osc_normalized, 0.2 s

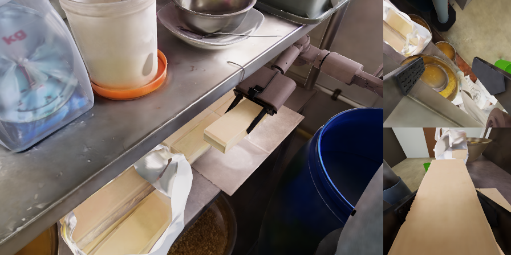R 422 -241 165, -1 91 -42, 100 1 -1, 75. L 302 436 431, -4 -6 -100, -70 71 -1, 82. Camera 126 277 775, 46 -49 -74, -73 -68 0

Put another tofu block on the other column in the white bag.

[-0.017, 0.247, 0.227, 0.066, 0.003, -0.007, -0.74, 0.000, 0.000, 0.000, 0.000, 0.000, 0.000, -0.99]
